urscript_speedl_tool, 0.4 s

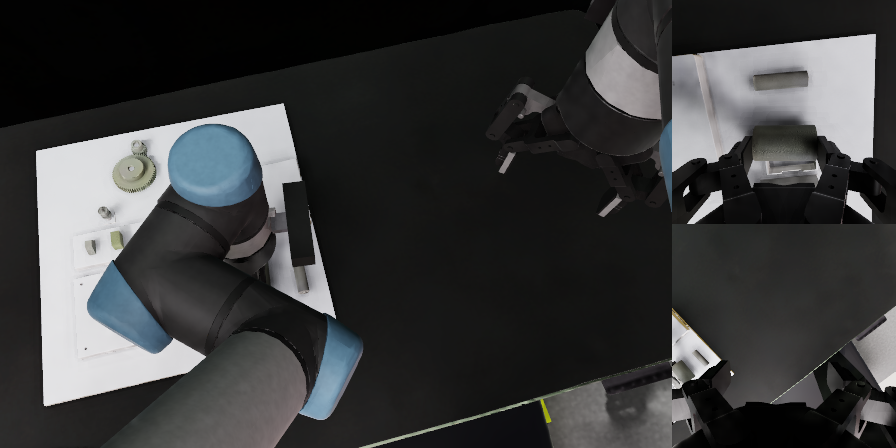R 198 453 245, -1 100 1, 89 2 -45, 85. L -104 714 248, 0 100 0, 14 0 -99, 55. Camera 760, 0 91 41, 100 0 0

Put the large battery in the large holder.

speedl(in_tool([0.000, 0.000, 0.000, 0.00, 0.00, 0.00]), a=5) # right
rq_move(0) # right
speedl(in_tool([-0.056, 0.006, -0.078, 0.01, -0.01, -0.07]), a=5) # left
rq_move(211) # left
